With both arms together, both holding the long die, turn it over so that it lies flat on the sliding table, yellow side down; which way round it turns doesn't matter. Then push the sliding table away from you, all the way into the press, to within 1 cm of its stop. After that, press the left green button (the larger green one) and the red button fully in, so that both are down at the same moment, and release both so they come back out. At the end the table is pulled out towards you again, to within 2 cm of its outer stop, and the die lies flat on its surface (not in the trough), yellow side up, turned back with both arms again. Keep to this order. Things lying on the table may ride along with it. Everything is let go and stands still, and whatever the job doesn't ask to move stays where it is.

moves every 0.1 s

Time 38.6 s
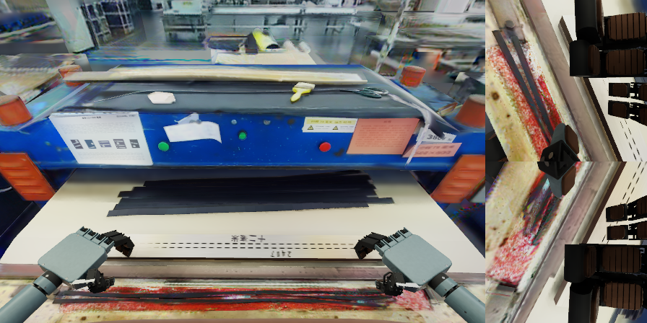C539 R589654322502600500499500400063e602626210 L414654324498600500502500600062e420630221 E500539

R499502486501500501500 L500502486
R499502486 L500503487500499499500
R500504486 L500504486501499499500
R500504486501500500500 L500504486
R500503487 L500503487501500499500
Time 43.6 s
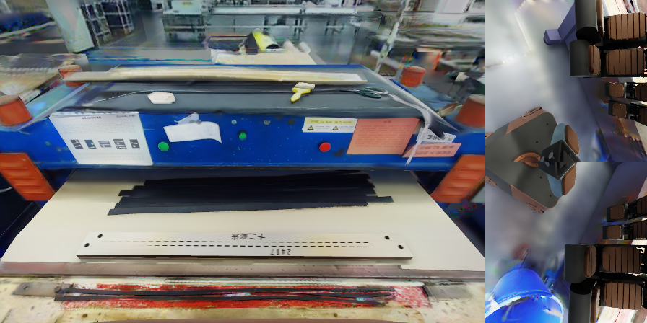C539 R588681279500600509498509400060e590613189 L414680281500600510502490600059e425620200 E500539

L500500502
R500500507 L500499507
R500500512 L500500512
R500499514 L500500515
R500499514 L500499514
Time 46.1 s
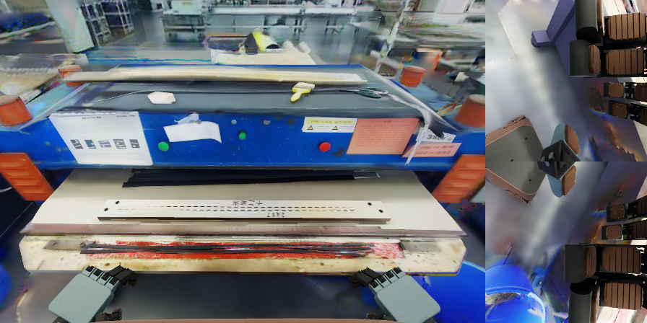C539 R588679314500600509498509400059e593626210 L414679316500600509502491600058e422629220 E500539

R500499513 L500499513
R500499514 L500499514
R500499515 L500499514
R500499515 L500499514
R501499515 L500499515
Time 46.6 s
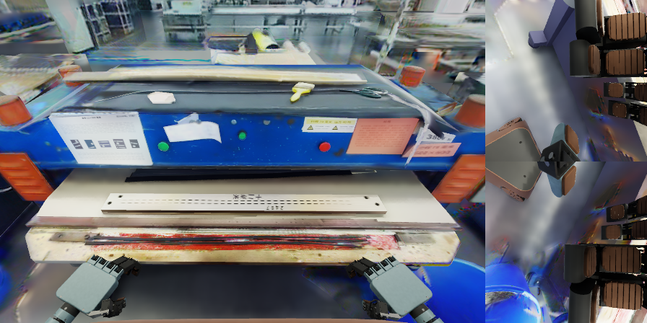C539 R588679321500600509498509400059e594628215 L414679323500600510502490600058e421630225 E500539

R501499514 L500499515
R500499514 L500499515
R500499513 L500499513
R500499514 L500499513
R500499514 L500500513
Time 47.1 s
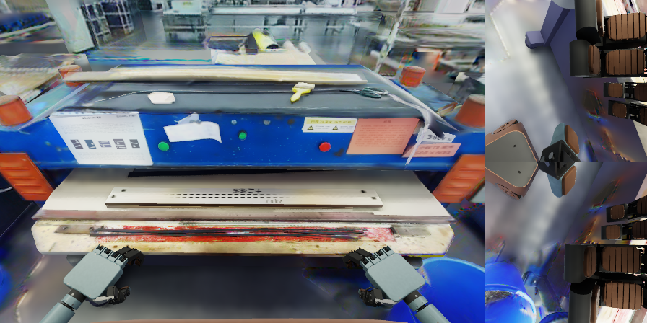C539 R588679329500600509498509400059e594629221 L414678330500600510502490600058e420631230 E500539

R500499514 L500499514
R501499515 L500499515
R501499515 L500499514
R500499514 L500499514
R500499514 L500499515
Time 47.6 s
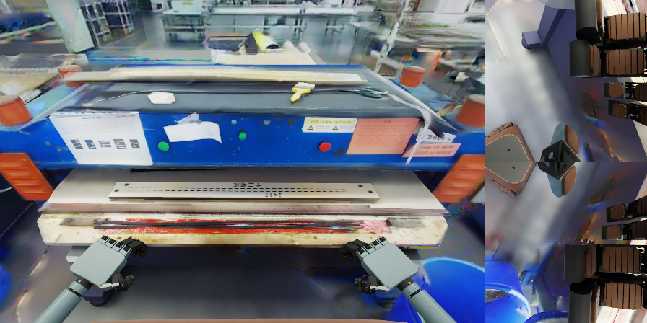C539 R588679336500600509498509400059e595630228 L414678338500600510502490600058e418631236 E500539

R500499513 L500499513
R500499513 L500499513
R501500514 L500499514
R501499515 L500499514
R500499514 L500499514
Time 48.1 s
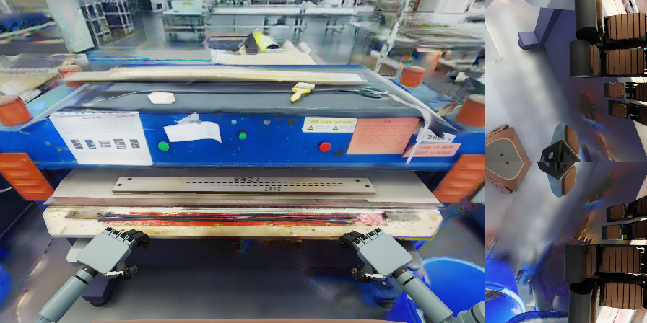C539 R588678343500600509498510400059e596631234 L415678345500600510502490600058e417631242 E500539

R500499514 L500499514
R500499514 L500499514
R500499514 L501499514
R500499513 L500499513
R501499513 L500499513
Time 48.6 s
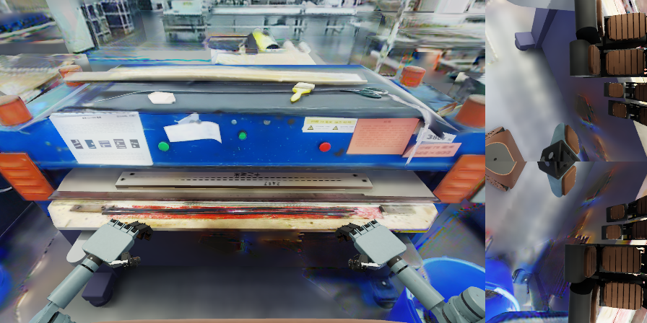C539 R588678350500600509498509400059e597631241 L415678353500600510502490600058e416631249 E500539

R501499514 L500499513
R500499514 L500499513
R500499512 L500499512
R501499510 L500499511
R501499510 L500499510
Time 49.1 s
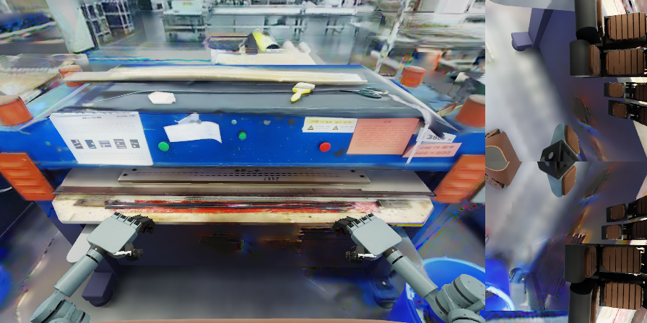C539 R589678357500600509498509400059e598630247 L415677359500600510502490600058e414630254 E500539

R500499509 L500499509
R500499508 L500500507
R500500507 L500500506
R500500506 L500499506
R500499505 L500499506
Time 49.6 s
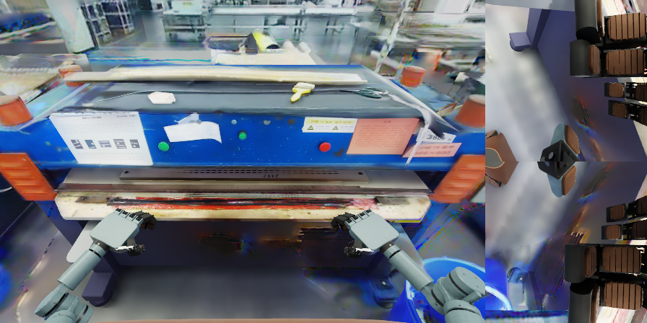C539 R589678360500600510498510400059e598629251 L415677362500600510502490600058e414629258 E500539

R500500505 L500500505
R500500505 L500500504
R500499503 L500499503
R500500503 L500499503
R501500504 L500500504
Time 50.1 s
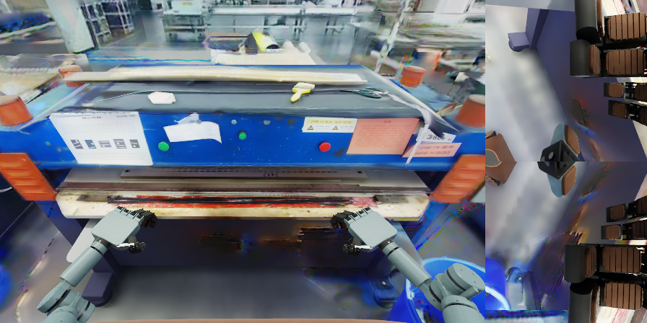C539 R589677363500600510498510400059e599629253 L415677364500600510502490600058e413628260 E500539

R500500503 L500500503
R500500503 L500500503
R500499503 L500500503
R500500502 L500500502
R500500502 L500500502
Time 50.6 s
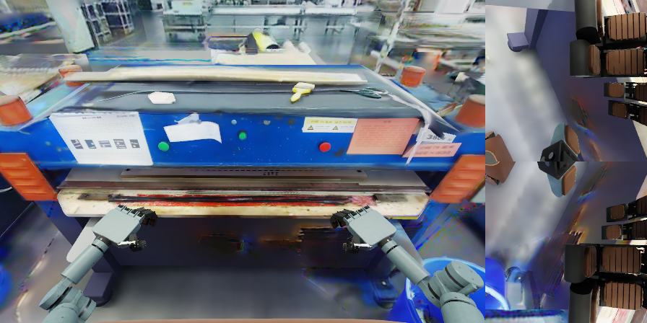C539 R589677364501600510498510400059e599628255 L415677366500600510502490599058e413628261 E500539

R500500502 L500500502
R500500503 L500500502
R500499503 L500500503
R500499502 L500500503
R501500502 L500500502
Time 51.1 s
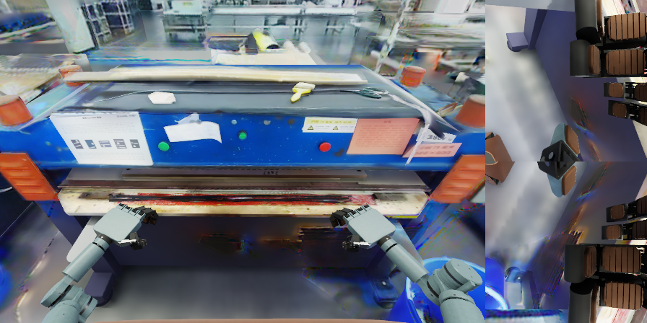C539 R589677365500600509498510400059e599628256 L415677367500600510502490599058e412627263 E500539

R500500503 L500500502
R500500503 L500500502
hold
hold
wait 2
R499496496 L500495496
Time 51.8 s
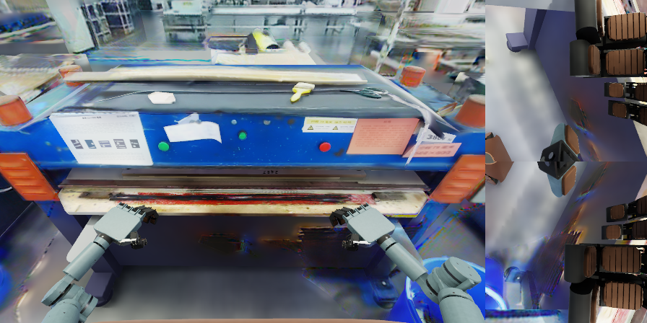C539 R589677366501600509498509400060e599628256 L415676368500600510502490600059e412627263 E500539

R498491492 L501491492
R499491490500499499500 L501491491
R498492491 L501492491
R497490495 L502490495
R496488498 L504488499
